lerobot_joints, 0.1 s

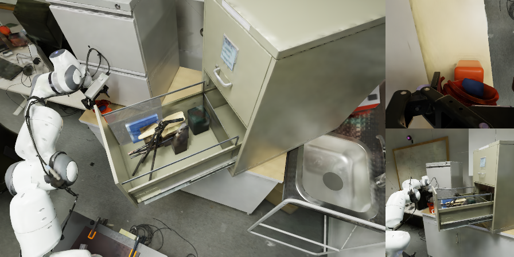R joints 31 42 -6 -54 -8 96 -56, 692 303 181, 11 -18 -98, -98 11 -13, 90. Camera 168 -448 1099, 51 22 -83, 39 -92 -1
{"j1.pos": 31.2, "j2.pos": 42.0, "j3.pos": -6.3, "j4.pos": -53.8, "j5.pos": -8.3, "j6.pos": 96.5, "j7.pos": -56.1, "grip.pos": 100}

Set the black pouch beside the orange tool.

{"j1.pos": 27.5, "j2.pos": 34.4, "j3.pos": -6.1, "j4.pos": -56.5, "j5.pos": -6.1, "j6.pos": 94.0, "j7.pos": -60.0, "grip.pos": 100}
